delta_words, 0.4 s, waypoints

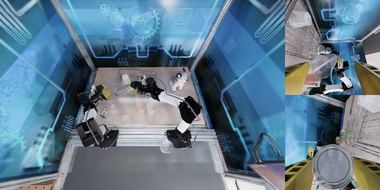R -90 713 494, -92 24 31, 29 95 14, 66. L -280 710 466, 73 0 69, 1 -100 -2, 92. Camera 953, 0 86 51, 100 0 0

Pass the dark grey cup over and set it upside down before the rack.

R left 17 down 31 near 38 tipaway 16 ccw 12 tipright 27 close 41 L right 1 down 4 near 2 tipnear 1 cw 2 tipright 1 open 1
